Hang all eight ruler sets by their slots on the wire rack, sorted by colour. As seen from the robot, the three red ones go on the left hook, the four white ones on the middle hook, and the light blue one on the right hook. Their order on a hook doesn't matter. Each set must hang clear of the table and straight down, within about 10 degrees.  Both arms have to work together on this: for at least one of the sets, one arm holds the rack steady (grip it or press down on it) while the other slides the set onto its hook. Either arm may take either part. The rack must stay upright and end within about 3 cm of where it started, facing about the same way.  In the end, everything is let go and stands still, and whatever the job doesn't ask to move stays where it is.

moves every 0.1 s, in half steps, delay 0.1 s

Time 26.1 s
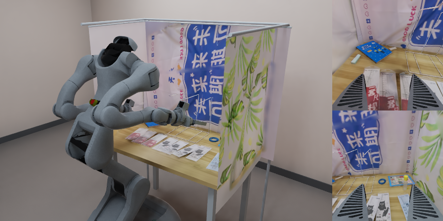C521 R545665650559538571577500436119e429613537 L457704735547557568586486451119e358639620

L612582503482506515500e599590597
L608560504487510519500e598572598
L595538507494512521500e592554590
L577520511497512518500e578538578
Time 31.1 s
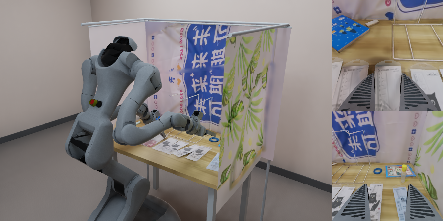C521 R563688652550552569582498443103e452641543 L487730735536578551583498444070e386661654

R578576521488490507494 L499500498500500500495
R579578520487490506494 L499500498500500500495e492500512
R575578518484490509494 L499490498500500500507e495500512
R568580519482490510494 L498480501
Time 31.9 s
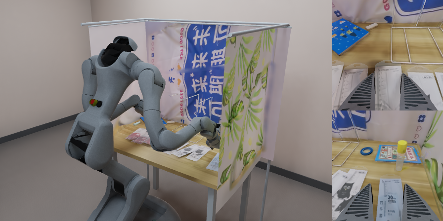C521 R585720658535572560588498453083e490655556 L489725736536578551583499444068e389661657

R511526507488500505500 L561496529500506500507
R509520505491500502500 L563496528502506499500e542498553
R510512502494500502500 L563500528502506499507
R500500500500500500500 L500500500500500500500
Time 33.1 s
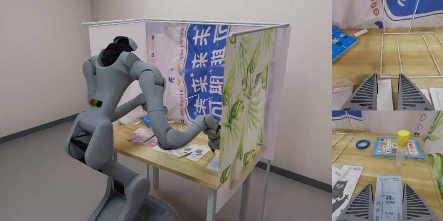C521 R587725659532577555588497453083e497656560 L502726741538578549580498440056e399661666

hold
hold
hold
L486500496502498499527
L474502491502496499527
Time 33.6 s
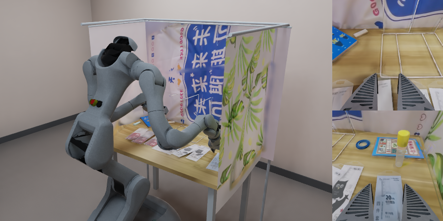C521 R587725659532577555588497453083e497656560 L502725741538578550580498441061e398661665

L455504483502494499514
L441504479503494500500
L445506481503494500500
L457506486502494499500
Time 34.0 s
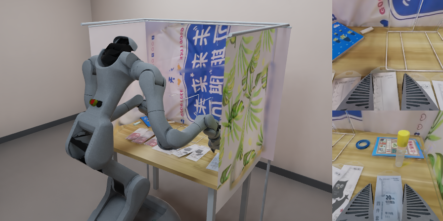C521 R587725659532577555588497453083e497656560 L494726738538577552582498443080e392661660

L476504494
L490502498
L496500501
hold
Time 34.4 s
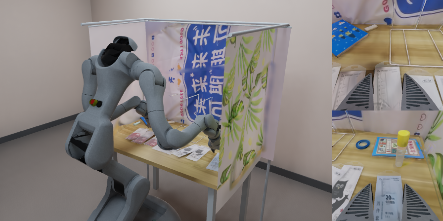C521 R587725659532577555588497453083e497656560 L490726736537576553583498445080e388661657

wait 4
L497504500
L497508500498498501500
L497510497497498503500
L499512498
L500514497
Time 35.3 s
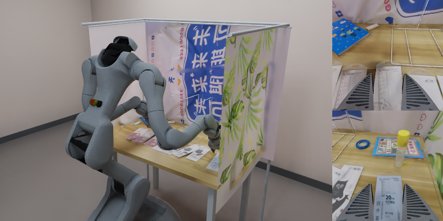C521 R587725659532577555588497453083e497656560 L489727736536577553584498446080e388661657

L502510499
L503506500
L504504499
L504502499
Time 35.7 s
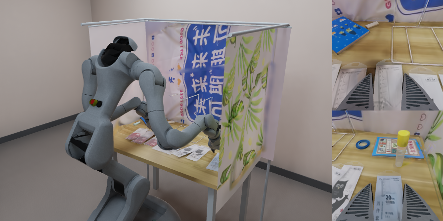C521 R587725659532577555588497453083e497656560 L489729736535577553584498446080e388661657

L503502497
L503504497
L503504497
L502504499
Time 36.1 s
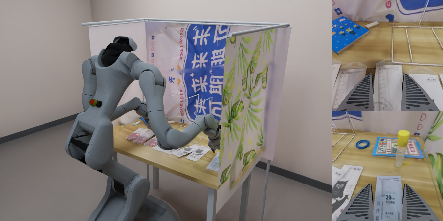C521 R587725659532577555588497453083e497656560 L489729736535577553584498446080e388661657

L502504499
L502504499
L503504497
L503504497
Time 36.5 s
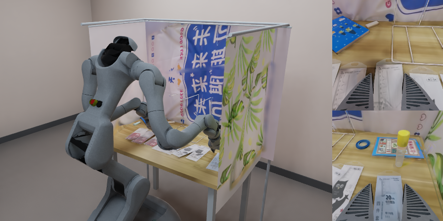C521 R587725659532577555588497453083e497656560 L489730736535577553584498446080e388661657

L503504497
L503504497
L500500500
hold
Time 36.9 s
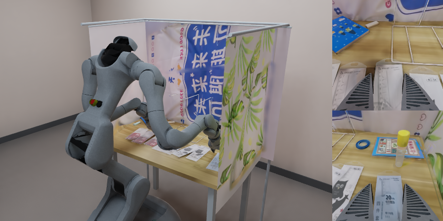C521 R587725659532577555588497453083e497656560 L489730736535577553584498446080e388661657

L500498497
L500500497
hold
L499504496
L499504496500500500495
L499502496500500500495
L499502496500500500494
L499502496500500500494
L499502496500500500494
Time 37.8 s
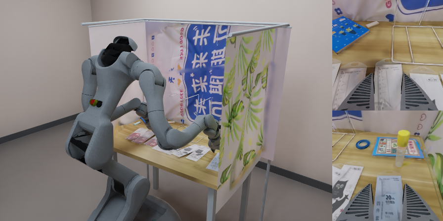C521 R587725659532577555588497453083e497656560 L489730737535577553584498446073e388661657

L500502494500500500494
L500502494498500501495
L499502496498500501495
L500490497500500500507
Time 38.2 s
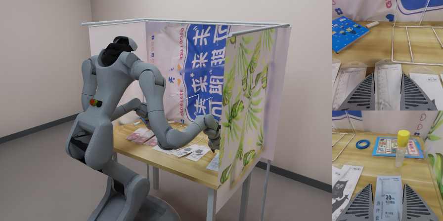C521 R587725659532577555588497453083e497656560 L489730736535577553585499447071e388661657

L500478497
L514470507500502500500
L530472514500504500500
L553478529500506500500
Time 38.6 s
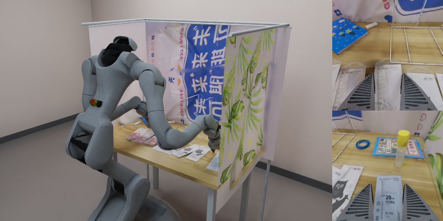C521 R587725659532577555588497453083e497656560 L491727736536577552584499445071e390661658

L565490534500508500500
L571494537500508500500
L572496536502508499500
L555500525
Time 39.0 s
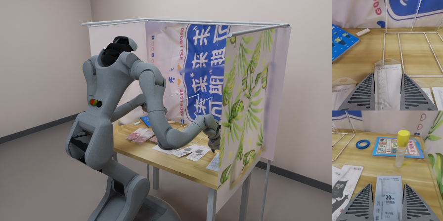C521 R587725659532577555588497453083e497656560 L502726741538578550581499441071e398661666

L532506520
L514506514
L508502509
L504498507
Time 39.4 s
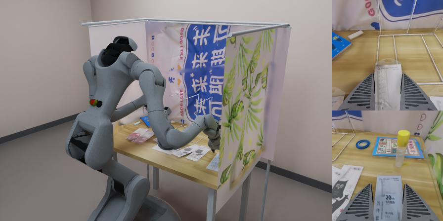C521 R587725659532577555588497453083e497656560 L508728743539578549579499439071e402661670

L502496506
L502496506
L502496506
L503496503
hold
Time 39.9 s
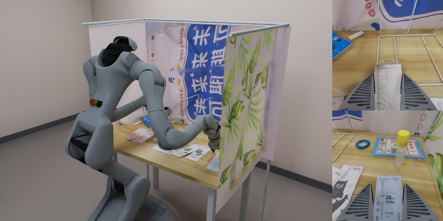C521 R587725659532577555588497453083e497656560 L508728744539577550580499439071e403661670

hold
hold
L501502502500502500514
L501506502500502500508
L498510501
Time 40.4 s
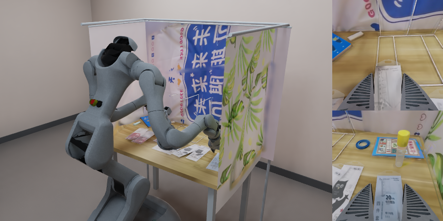C521 R587725659532577555588497453083e497656560 L508728744539577550579499439078e402661671

L499512498
L499510498
L499508498
L497504500498500501495
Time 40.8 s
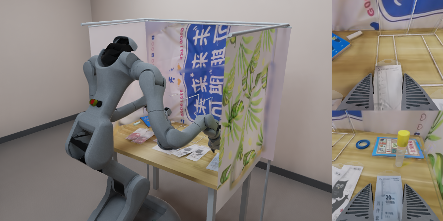C521 R587725659532577555588497453083e497656560 L508729744540577550579499439080e402661671

L497502497498500501495
L497502497498500501494
L495504497500500500494e494500508
L488486489503500497494e476502494
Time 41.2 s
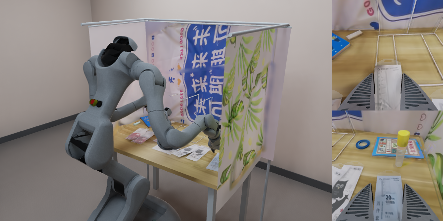C521 R587725659532577555588497453083e497656560 L509729744540577549579498439072e402661671

L482470481507500496494
L478446474517498489495
L471428472526498481495
L469424479532498476507
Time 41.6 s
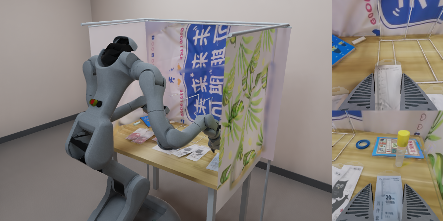C521 R587725659532577555588497453083e497656560 L506721741544570556579499439071e394661667

L470424486535498473500
L473424489535498473500
L474424491535500473500
L475424489537500472500
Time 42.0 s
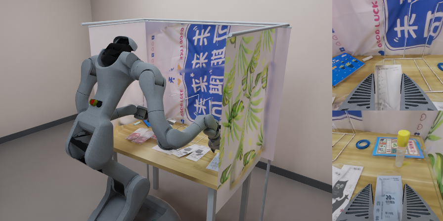C521 R587725659532577555588497453083e497656560 L501703739554544572580500440071e376658660

L475426489537498472500
L475428489535498473500
L476426494535498473500
L483426499538498473500
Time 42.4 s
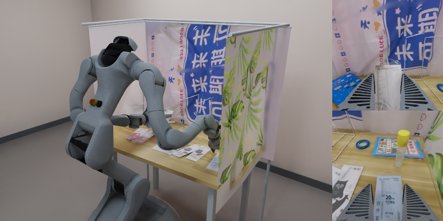C521 R587725659532577555588497453083e497656560 L497687738559512580580500441071e368655659

L488426505538500473500
L501434517532500476500
L511442525528500477500e548516520
L515454524521500482500e549516511
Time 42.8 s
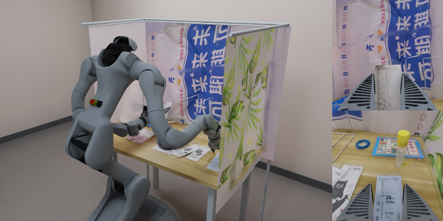C521 R587725659532577555588497453083e497656560 L496673739558482579581501441071e371656662

L514466522515498487500
L509482514508498494500
L502492509
L500496503
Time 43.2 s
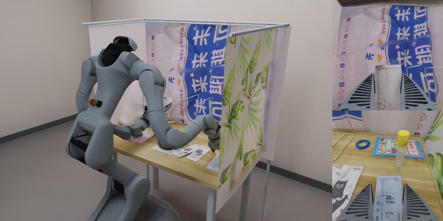C521 R587725659532577555588497453083e497656560 L498668742557471577581500441071e378659664

L500496503
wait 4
L504498507
L507498515
L510502515
L510508512
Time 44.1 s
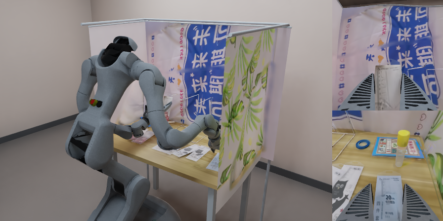C521 R587725659532577555588497453083e497656560 L499667744556470577581500441071e379659665

L509510511
L509510511e513504494
L509510508e512504493
L508508504
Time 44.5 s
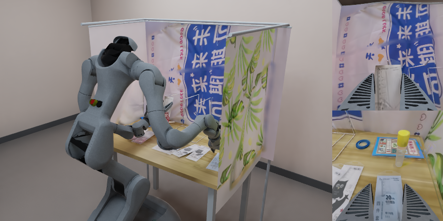C521 R587725659532577555588497453083e497656560 L500668746556471578581500442071e381659666

L509506505
L508506506
L508508506
L508510506
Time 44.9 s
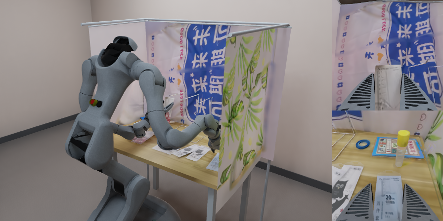C521 R587725659532577555588497453083e497656560 L501670747556471578581500442071e383660666

L516508516
L522504526
L532502535
L539502543
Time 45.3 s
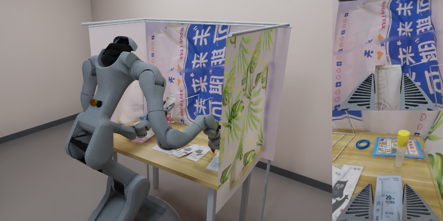C521 R587725659532577555588497453083e497656560 L504671752556471578581500442071e387660669

L535500541
L528500534
L515500518
L508498506
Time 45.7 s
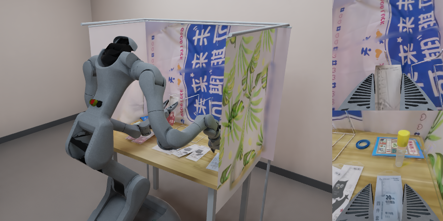C521 R587725659532577555588497453083e497656560 L510672759556471578581500442071e393660674

hold
hold
hold
R503504500
R504508502498500501500
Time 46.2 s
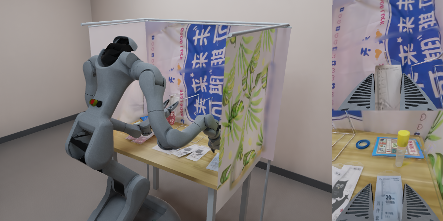C521 R587725659532577555588497453083e497656560 L511671759556470577581500441071e394660675

R505508503
R507508505497498500500
R505510503
R508506504497500500500
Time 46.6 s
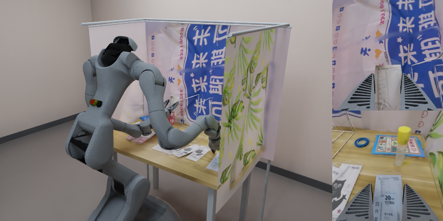C521 R587727659531578554588497453083e498656561 L511671759556471577581500441071e394660675

R504508502
R503508500
R503506500
R504502502
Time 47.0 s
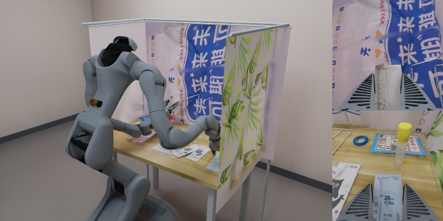C521 R588729659530579553588497453083e499656562 L511671759556471577581500441071e394660675

R504502502
hold
R501500502
R501502502
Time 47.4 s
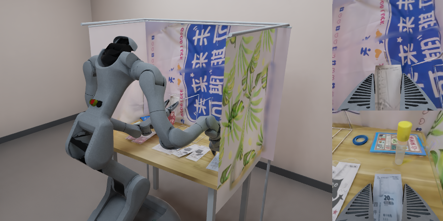C521 R588730659530579553588497453083e499656562 L511671759556471577581500441071e394660675

hold
hold
R500504500
R500504500
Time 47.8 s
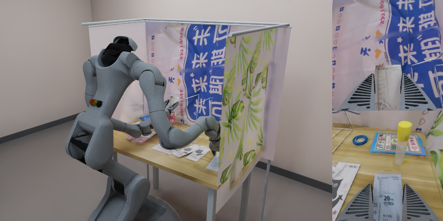C521 R588730660531579553588497453083e499656562 L511671759556471577581500441071e394660675

R500504500
hold
R500500500
hold
R499498498
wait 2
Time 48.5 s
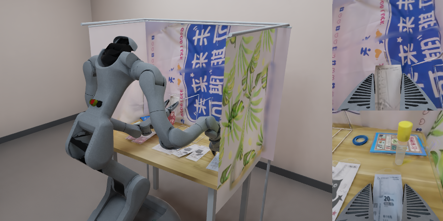C521 R588730660531579553588497454083e499657562 L511671759556471577581500441071e394660675

hold
hold
R499502496 L499502498500500500516
R499502496 L497504497500500500516
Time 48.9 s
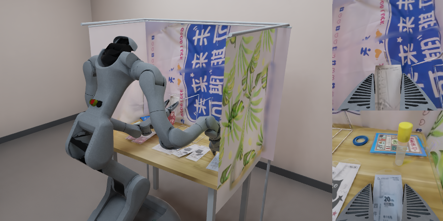C521 R588730660531579553589497454083e499657562 L511671759556471577581500441074e393660674

R499502496500500500495 L490496488495502504510
R500500497500500500495 L481488477492502506500
R500500497500500500494 L465484461485500513500
R500500497500500500494 L456482451476500518500
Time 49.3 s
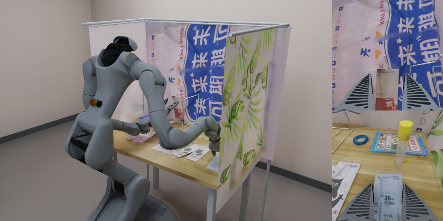C521 R587730660531579553589497454077e499656562 L509669756557475578581500441085e387659670

R500500497500500500494 L459472451470502523500
R500500497500500500494 L464466457468504524500
R500500497500500500494 L477464475471506522495
R500500497500500500494 L488468489475506521495
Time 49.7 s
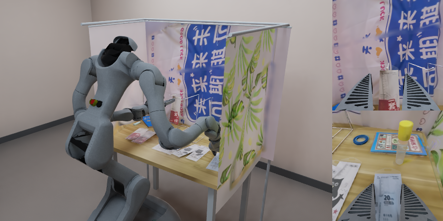C521 R587730659530579553589497454070e499656562 L502662749560499580580499440084e371657660

R500488497500500500495 L499474498482504515494
R500478500500500500495 L503478503486502512494
R487474516500500500507 L501486504494500505494
R478474529 L500490503498500501494
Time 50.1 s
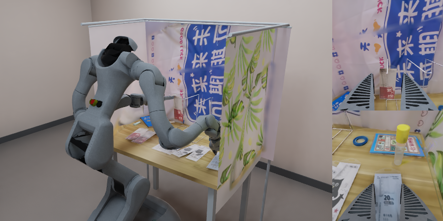C521 R588728659531579553588496453069e499656562 L502658749562515577578499438074e370656658

R466482552501502502500 L498498501500500500494
R459490566 L498498501500500500494
R457494570503502500500 L498500501500500500494
R462494566 L498500501500500500494
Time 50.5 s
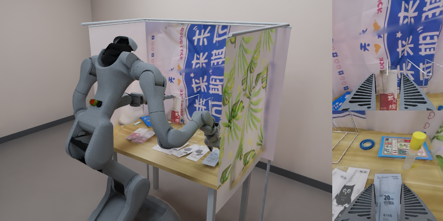C521 R581726667532579552588496452069e496658567 L502657749562516577578499438065e371657659

R459494566501502502500 L500500500500500500494
R460492568501504502500 L500500500500500500494
R460492570 L500500500500500500494
R459492569503502500500e482506547 L500500500500500500494
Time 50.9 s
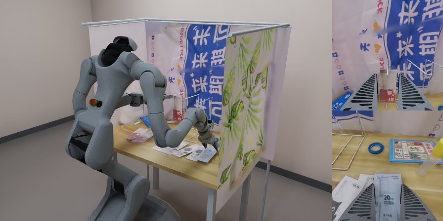C521 R573726679533580551587496450069e492661577 L502657749562516577578499438055e371657659

R460492568
R457496567501502502500
R457496567
R457494567501504502500
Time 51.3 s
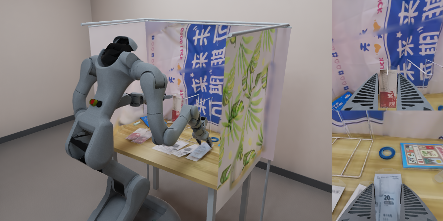C521 R565726691534579551586496449069e487662586 L502657749562516577578499438050e371657659

R457494567
R456494569
R459494569503502500500
R460494568
